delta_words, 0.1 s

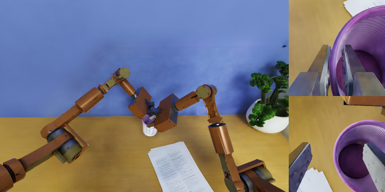R 35 492 446, -61 76 21, 25 -6 97, 43. L 53 534 526, 62 77 -16, -25 0 -97, 8. Base. Camera 677, 1 61 80, 100 -1 0

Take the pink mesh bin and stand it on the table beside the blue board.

R right 2 up 7 tipaway 0 close 1 L right 0 close 8 B500500500
